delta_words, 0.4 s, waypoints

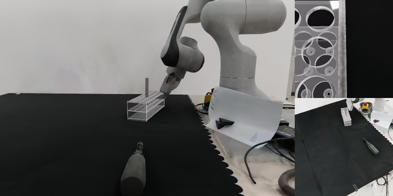R 88 218 1080, -34 93 13, 36 0 93, 5. Camera 272, 0 21 98, 100 0 0

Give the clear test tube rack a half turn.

R left 3 up 28 away 3 ccw 1 close 5
